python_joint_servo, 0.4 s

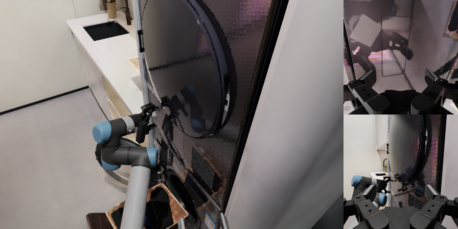R joints -110 -114 80 -153 -124 -4, 122 77 1190, 81 58 9, 59 -81 0, 85. L joints -156 -93 76 -139 -128 106, 531 469 1012, 91 -26 -33, -31 10 -94, 85. Camera -127 11 1735, 65 37 -66, 49 -87 -1
right.servo_j([-1.922, -1.988, 1.402, -2.669, -2.160, -0.064])
right.gripper.move(0.085)
left.servo_j([-2.719, -1.617, 1.321, -2.418, -2.226, 1.846])
left.gripper.move(0.085)

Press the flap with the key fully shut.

left.servo_j([-2.668, -1.621, 1.353, -2.538, -2.301, 1.797])
